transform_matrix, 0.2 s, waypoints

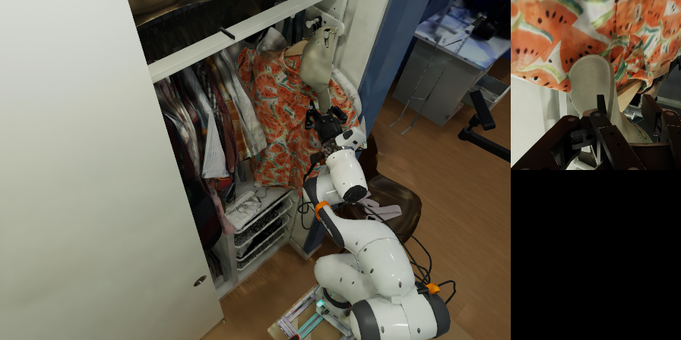R 415 -189 668, 88 -47 9, 48 88 -2, 41. Camera -71 483 1409, 45 -37 -81, -64 -77 0
matrix: 0.067 0.475 0.877 0.415 -0.055 0.880 -0.472 -0.189 -0.996 -0.017 0.085 0.668; gripper: 0.041

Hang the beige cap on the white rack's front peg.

matrix: 0.067 0.469 0.881 0.417 -0.066 0.883 -0.465 -0.187 -0.996 -0.027 0.090 0.669; gripper: 0.040
